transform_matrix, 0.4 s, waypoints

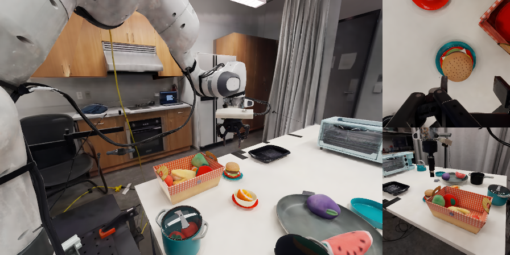R 668 83 173, 2 2 -100, -55 83 1, 62. Camera 120 -323 440, 60 76 -26, 78 -63 -3
matrix: -0.834 -0.551 0.017 0.668 -0.551 0.834 0.021 0.083 -0.026 0.008 -1.000 0.173; gripper: 0.062

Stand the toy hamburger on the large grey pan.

matrix: -0.851 -0.525 -0.009 0.680 -0.525 0.851 0.002 0.079 0.006 0.006 -1.000 0.167
